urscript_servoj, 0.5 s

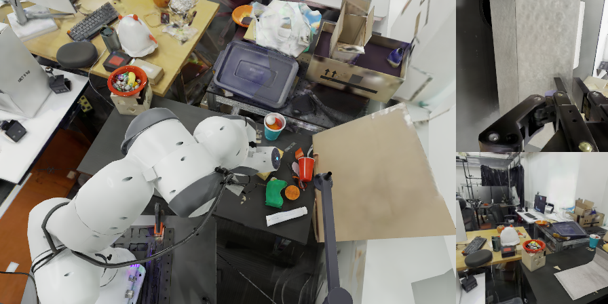R joints -65 47 14 -113 37 123 -66, 400 -262 160, 27 71 -65, 20 61 76, 13. Camera -101 -346 1213, 46 -1 -89, -2 -100 0
servoj([-1.1367, 0.8119, 0.2448, -1.9746, 0.6434, 2.1489, -1.1459])
rq_move(216)

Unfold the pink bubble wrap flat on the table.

servoj([-1.1371, 1.0451, 0.1816, -1.7304, 0.5745, 2.1093, -1.1601])
rq_move(255)
